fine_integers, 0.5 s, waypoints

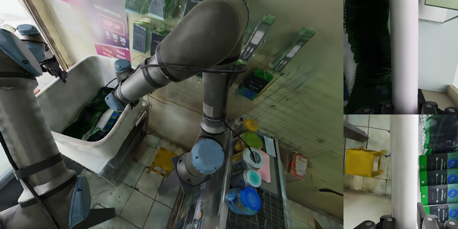R 485 -94 -16, 0 0 -100, 58 81 0, 25. L 813 284 -20, 0 -1 -100, 58 81 -1, 25. Camera -59 -40 663, 49 -36 -80, -37 -91 19
48515,-9414,-1561,-9597,-29913,60,2536,81346,28350,-1985,-9586,-29897,100,2549

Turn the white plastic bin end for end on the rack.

48134,-8972,-1583,-9934,-29806,53,1,82011,27975,-1985,-10097,-29741,90,15
